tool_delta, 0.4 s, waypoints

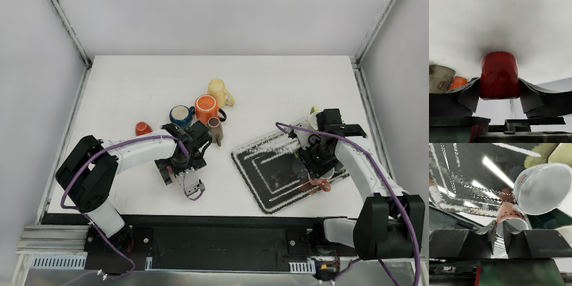R 296 861 375, -12 98 17, 81 -1 59, 19. L -150 889 451, -15 97 20, -87 -3 -50, 86. Camera 940, -2 87 49, 100 2 0

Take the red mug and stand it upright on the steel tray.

R533484441511517513531 L494487432509517488458
